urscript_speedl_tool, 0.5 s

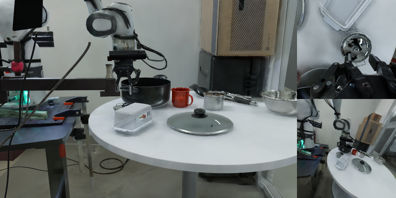R -100 242 1068, -1 100 0, -99 -1 -16, 41. Camera 346, 0 25 97, 100 0 0

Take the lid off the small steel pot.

speedl(in_tool([-0.003, -0.006, 0.043, 0.00, 0.00, 0.00]), a=5)
rq_move(128)
